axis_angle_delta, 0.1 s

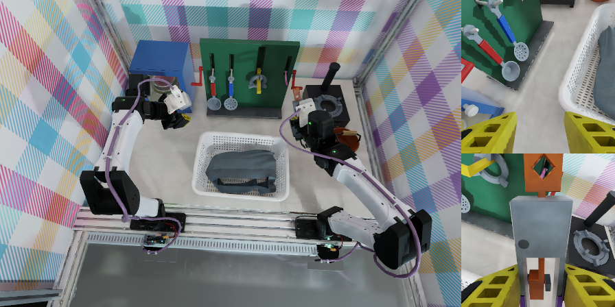R 336 -192 238, 89 11 -45, 25 -93 26, 34. L 334 213 242, 44 -63 -63, -88 -42 -20, 43. Camera -182 30 944, 46 2 -89, 5 -100 0

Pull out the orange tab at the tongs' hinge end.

right position: 5.7 0.4 1.2; rotation: 0.59 -0.72 -0.37 20.3; gripper: 0.0
left position: 0.8 5.9 0.9; rotation: -0.13 -0.03 0.99 24.7; gripper: 4.4
